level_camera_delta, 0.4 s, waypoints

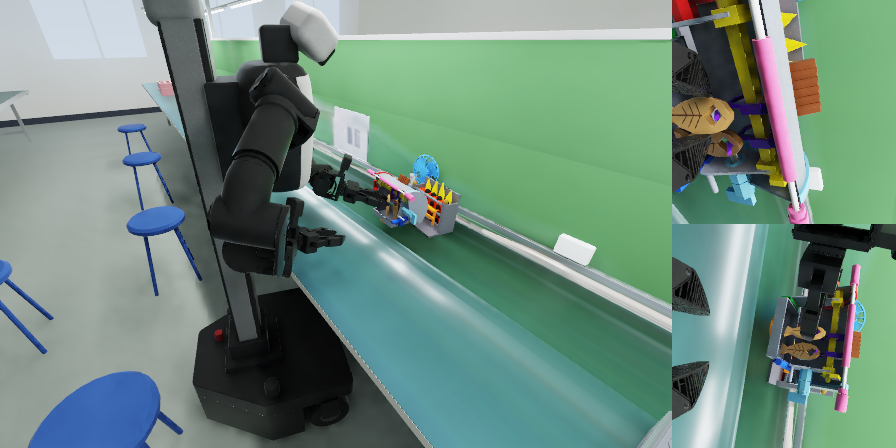R 7 549 846, 72 29 63, 67 -7 -74, 40. L 188 521 1037, 96 27 -4, -5 0 -100, 33. Camera 647, 0 51 86, 100 0 0

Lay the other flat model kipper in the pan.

R500500500500500500501 L504502502500500500489
